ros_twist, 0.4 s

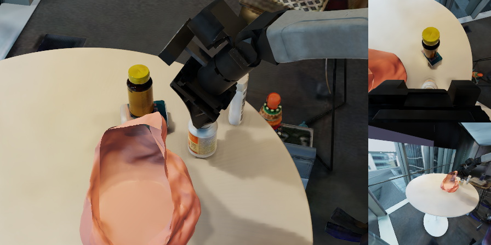R 467 -121 90, 55 -3 -84, -6 -100 -1, 36. Camera 240 508 818, 26 -62 -74, -92 -39 0

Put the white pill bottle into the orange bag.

twist: {linear: {x: -0.002, y: 0.006, z: 0.128}, angular: {x: 0.00, y: 0.00, z: -0.02}}
gripper: {position: 0.000}
